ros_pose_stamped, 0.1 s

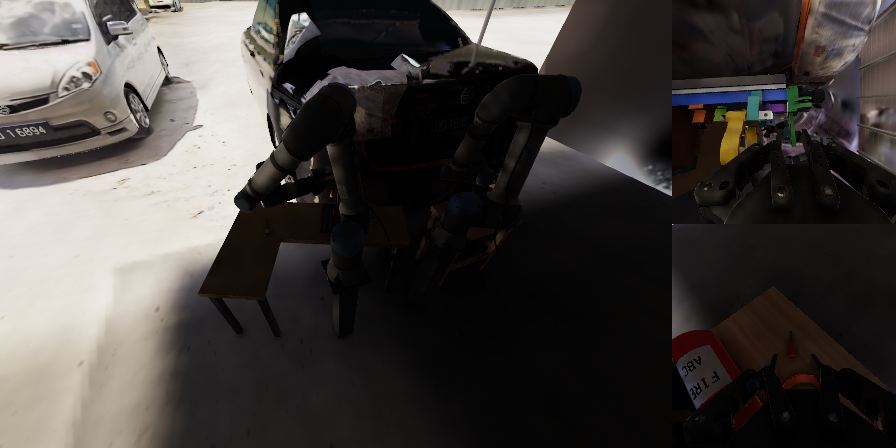R 133 -622 564, -35 -38 -86, -75 66 1, 52. L 369 184 802, 14 -99 3, -4 2 100, 33. Camera -509 482 1448, 66 -24 -71, -35 -94 0
right_pose: {position: {x: 0.1329, y: -0.6220, z: 0.5643}, orientation: {x: 0.395, y: -0.879, z: 0.107, w: 0.246}}
right_gripper: {position: 0.0516}
left_pose: {position: {x: 0.3692, y: 0.1841, z: 0.8020}, orientation: {x: 0.696, y: 0.037, z: 0.065, w: 0.715}}
left_gripper: {position: 0.0329}

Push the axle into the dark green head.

right_pose: {position: {x: 0.1196, y: -0.6400, z: 0.5286}, orientation: {x: 0.395, y: -0.878, z: 0.106, w: 0.247}}
right_gripper: {position: 0.0518}
